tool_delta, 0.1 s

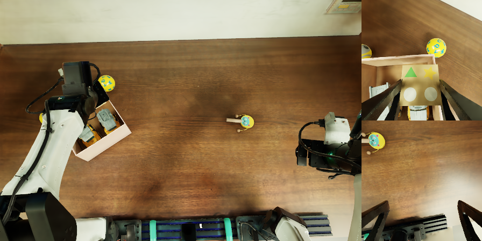R 374 597 134, 13 96 27, 99 -10 -12, 95. L -287 633 332, -26 80 54, 85 -8 53, 50. Camera 792, 0 93 36, 100 0 0

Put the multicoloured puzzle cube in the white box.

R500500500 L513492488499506495458
